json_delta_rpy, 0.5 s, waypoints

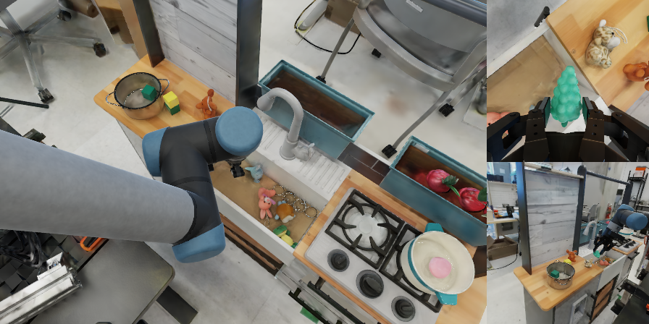R 634 -167 58, 22 30 -93, 54 75 37, 39. Camera 367 -425 741, 35 28 -89, 64 -76 1

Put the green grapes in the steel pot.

{"arm": {"position": {"x": -15.4, "y": 186.0, "z": 68.5}, "rotation": {"roll": -8.2, "pitch": 11.7, "yaw": -26.0}, "grip": 0.00}}
